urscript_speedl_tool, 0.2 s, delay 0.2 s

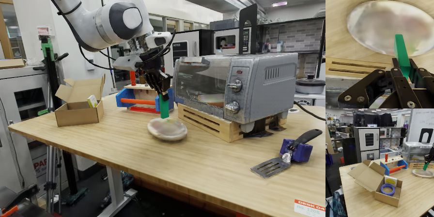R -9 164 693, 26 95 19, -57 -1 82, 15. Camera 296, -2 29 96, 100 7 0

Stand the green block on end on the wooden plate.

speedl(in_tool([-0.002, 0.001, 0.002, 0.00, 0.00, 0.00]), a=5)
rq_move(255)
